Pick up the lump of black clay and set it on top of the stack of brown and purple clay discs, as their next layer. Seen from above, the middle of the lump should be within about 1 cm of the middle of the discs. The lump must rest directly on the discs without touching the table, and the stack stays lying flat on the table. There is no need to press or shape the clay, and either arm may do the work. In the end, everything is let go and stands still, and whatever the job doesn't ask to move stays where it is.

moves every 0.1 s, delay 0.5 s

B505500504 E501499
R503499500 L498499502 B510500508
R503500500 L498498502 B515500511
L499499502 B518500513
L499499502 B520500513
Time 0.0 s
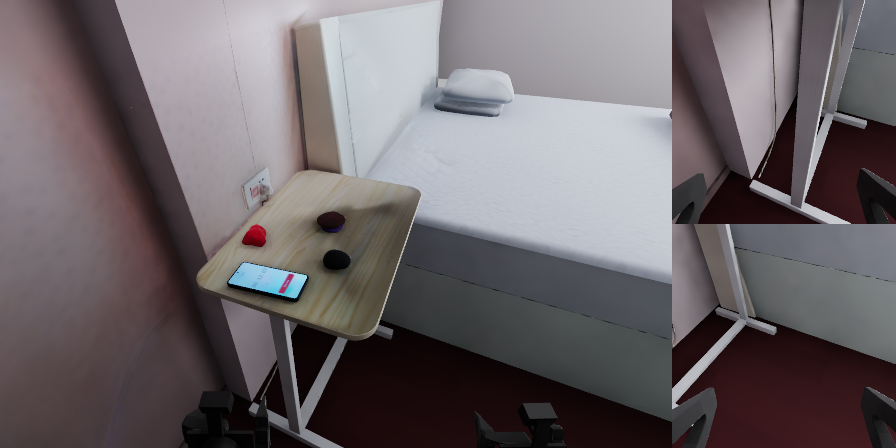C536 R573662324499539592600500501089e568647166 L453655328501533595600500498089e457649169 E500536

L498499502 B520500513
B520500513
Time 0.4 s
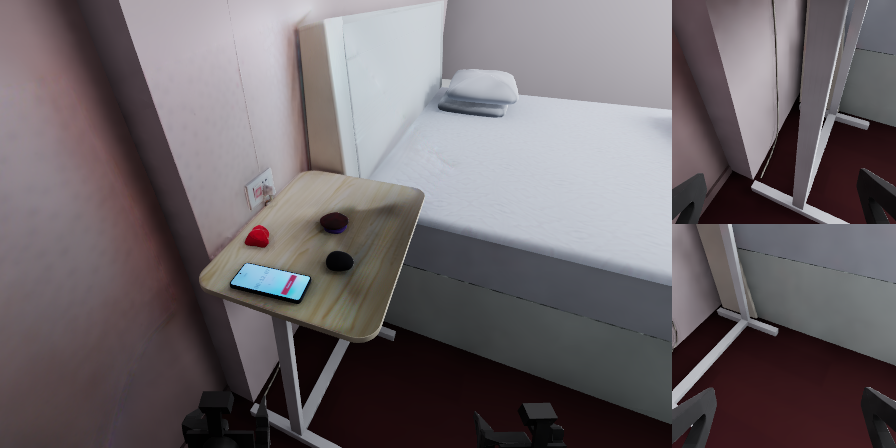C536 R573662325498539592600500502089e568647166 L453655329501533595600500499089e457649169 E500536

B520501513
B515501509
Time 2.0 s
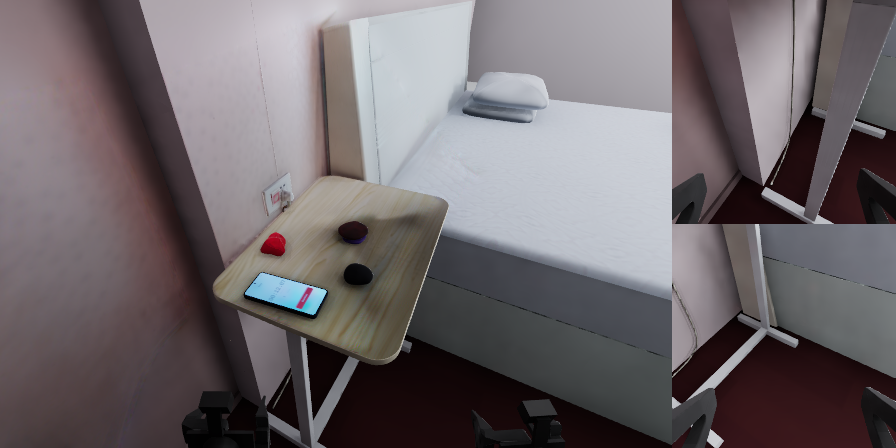C535 R573657327490538592599501511089e577647169 L456654329500533595600500500089e462648169 E500536

R489474515502483489500
R488476514501483489500
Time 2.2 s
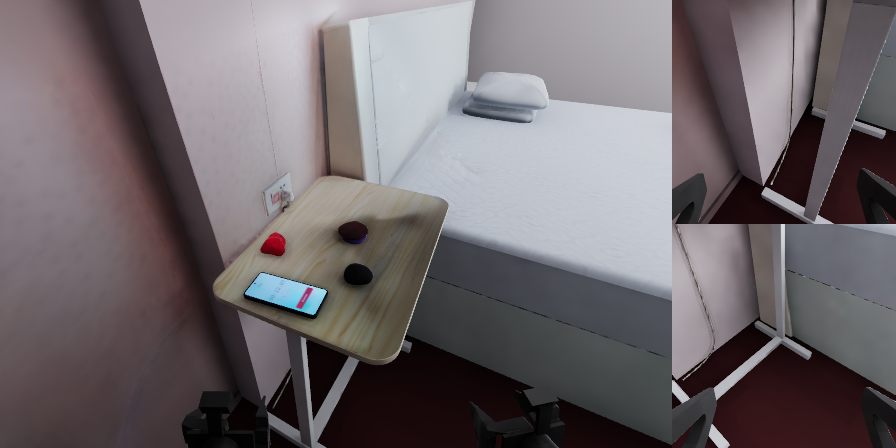C535 R571651330479535591597499523089e585647173 L456654329500533595600500500089e462648169 E500536

R488476514501483488500
R490476516501484488500
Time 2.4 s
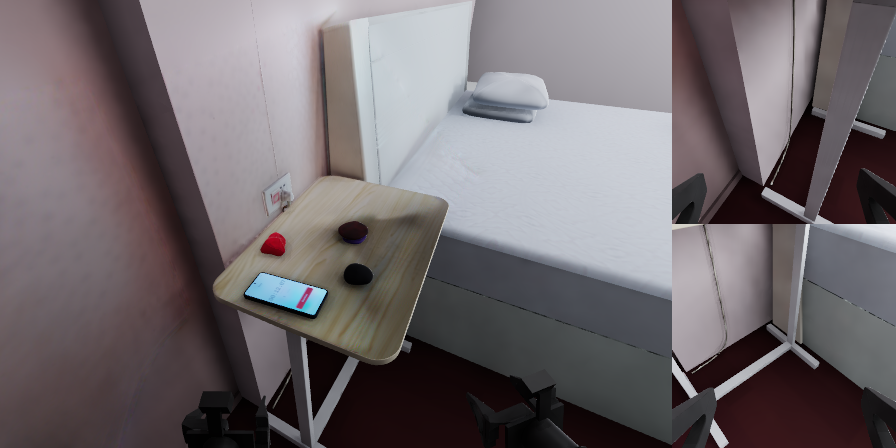C535 R569645332469535588594494535089e595648178 L456654329500533595600500500089e462648169 E500536

R489477517500486488500
R489478518500487489500
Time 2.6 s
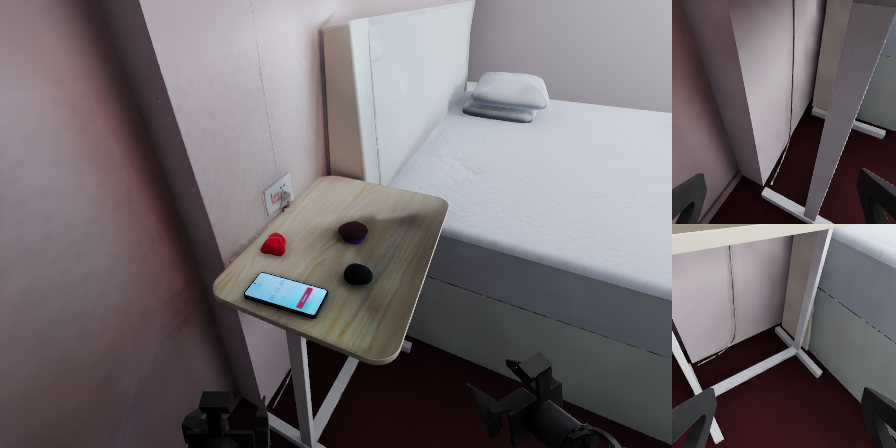C535 R567639335461536585588488546089e605647185 L456654329500533595600500500089e462648169 E500536

R488478518500489492500
R489479519500491493500
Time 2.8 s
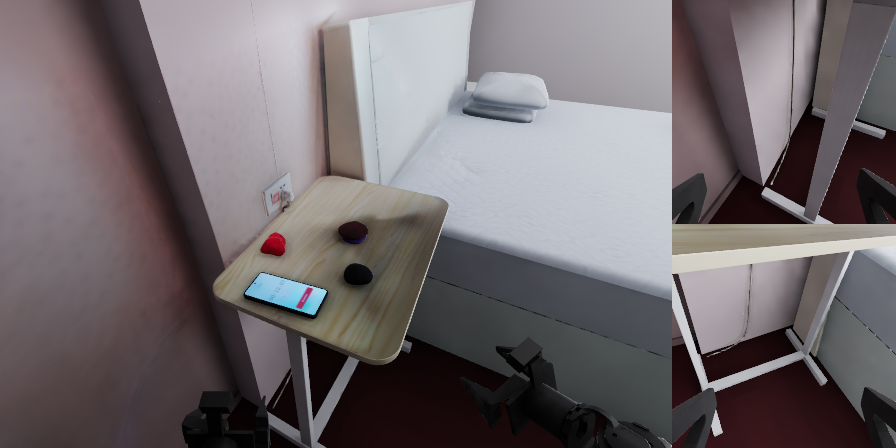C535 R563635337453539579581482556089e614645193 L456654329500533595600500500089e462648169 E500536

R488482518499492495500
R487482518498492497500
